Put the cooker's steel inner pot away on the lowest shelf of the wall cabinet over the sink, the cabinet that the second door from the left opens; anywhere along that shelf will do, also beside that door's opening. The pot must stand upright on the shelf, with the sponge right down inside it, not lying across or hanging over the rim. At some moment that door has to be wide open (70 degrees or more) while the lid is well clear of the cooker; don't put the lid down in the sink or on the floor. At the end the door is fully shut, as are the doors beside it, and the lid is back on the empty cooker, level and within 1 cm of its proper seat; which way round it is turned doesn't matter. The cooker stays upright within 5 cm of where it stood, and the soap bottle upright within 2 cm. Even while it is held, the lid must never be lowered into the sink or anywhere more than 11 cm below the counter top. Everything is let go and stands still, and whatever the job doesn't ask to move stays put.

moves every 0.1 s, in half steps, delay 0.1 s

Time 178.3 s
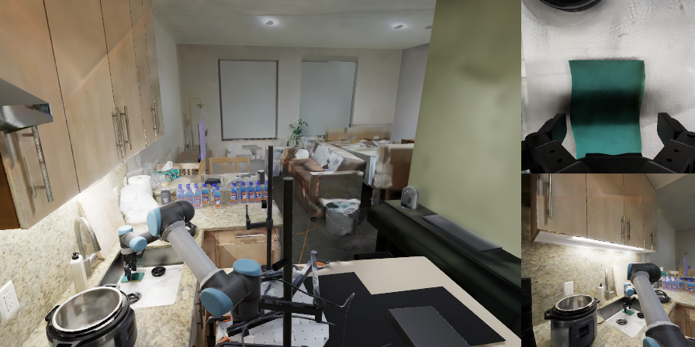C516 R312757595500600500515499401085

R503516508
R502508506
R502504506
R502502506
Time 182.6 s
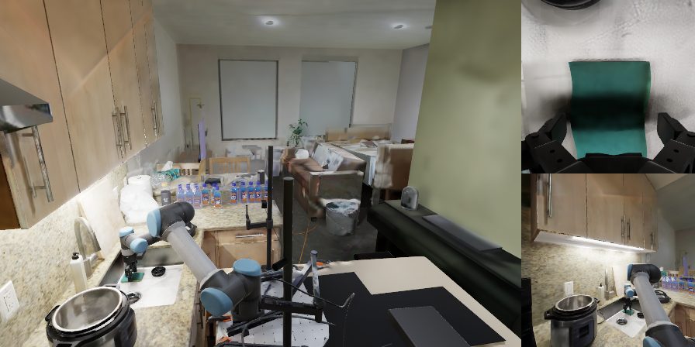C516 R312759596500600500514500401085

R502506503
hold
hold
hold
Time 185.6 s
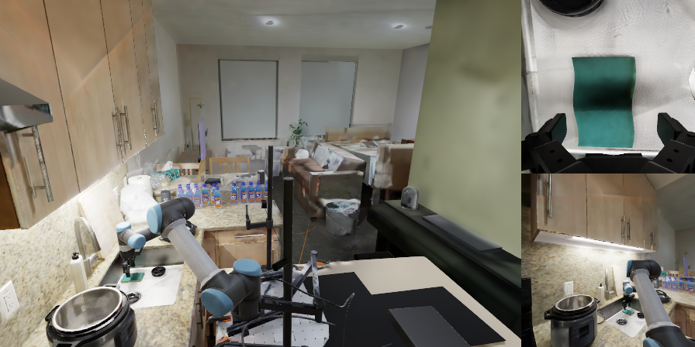C516 R312750594499600504514504401085

R503576515492500499500
R504558509
R503540508
R504526505
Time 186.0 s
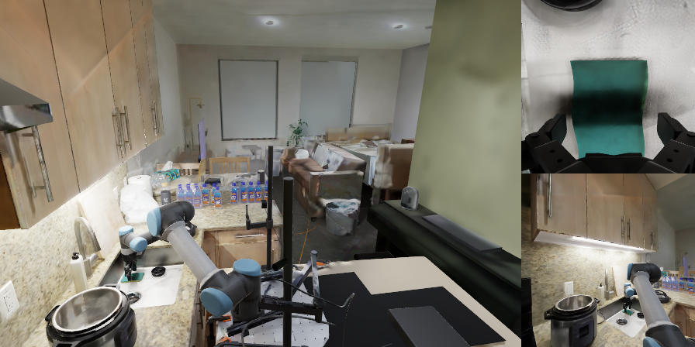C516 R312757596500600501514501401085

R504518505
R502514503
R502512503
R502510503
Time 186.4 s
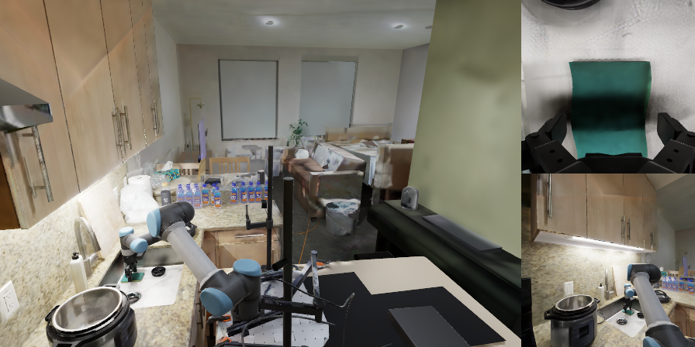C516 R312759596500600500514500401085

R501506502
R501504502
hold
hold
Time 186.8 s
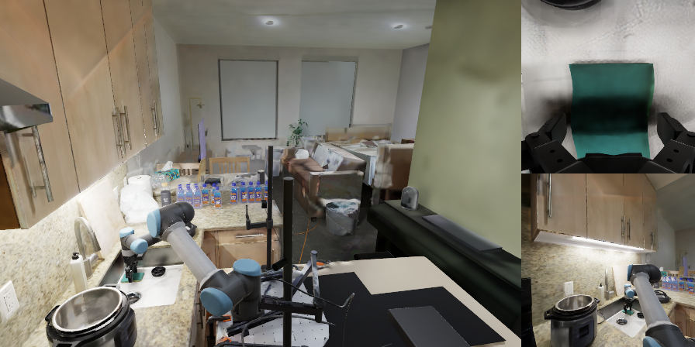C516 R312760596500600500514500401085

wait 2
R499474498
R499452498
R497430492504500499500
R496412488508500501500
R496422481511500502500
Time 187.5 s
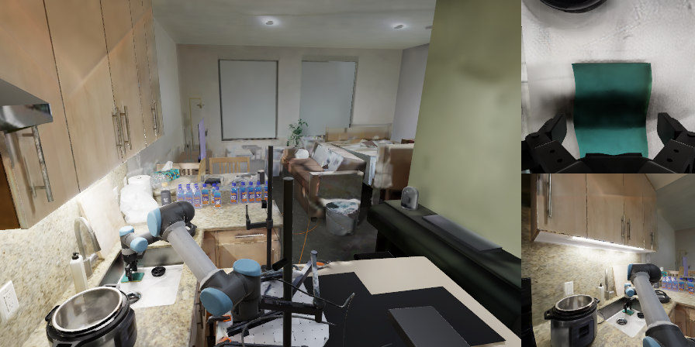C516 R312757596500600500514500401085

R496436474514498502500
R496456478511498502500
R497470482508498501500
R498480487506500501500
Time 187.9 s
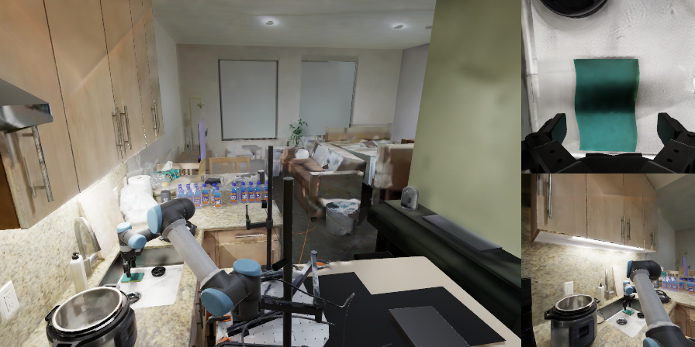C516 R312750594500600505514505401085

R499486491
R498488494
R498490494
R498490497
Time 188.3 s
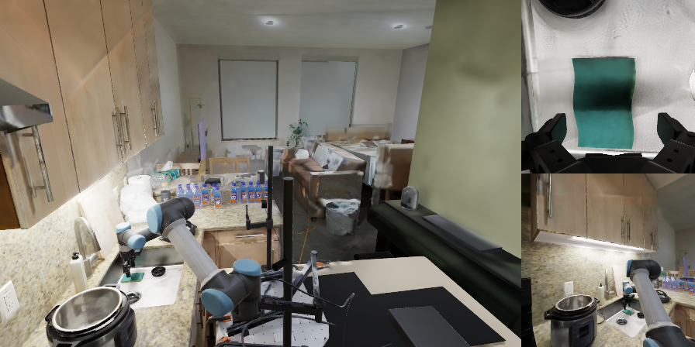C516 R312749593500600506514506401085

R498492497
R499496498
hold
hold
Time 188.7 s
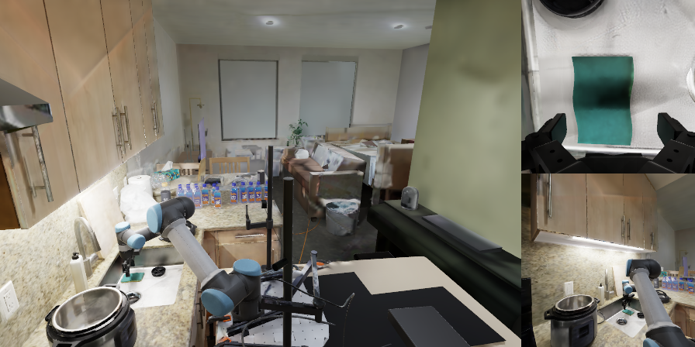C516 R311747593499600507514507401085

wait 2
R501518509494500499500
R503534518490500500500
R504556522487500499500
R506576525486500498500
R505578521489500498500
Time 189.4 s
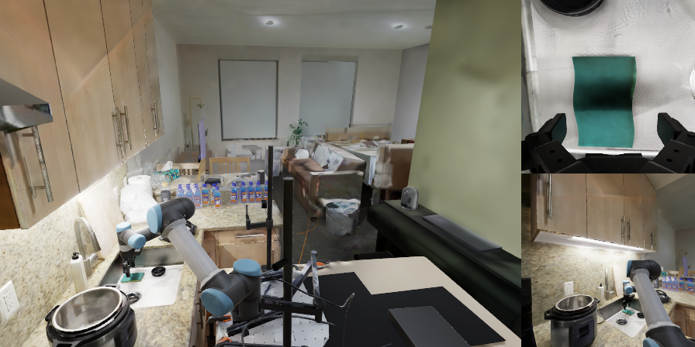C516 R311750594499600504514504401085

R503574515493500497500
R504556509
R503540508
R504526505
